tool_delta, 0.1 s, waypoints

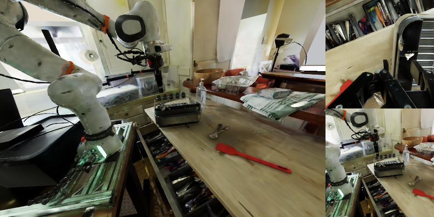R -28 149 547, 6 100 1, -8 -1 100, 35. Camera 451, -5 43 90, 99 11 0

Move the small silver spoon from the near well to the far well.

R509518514498498502500
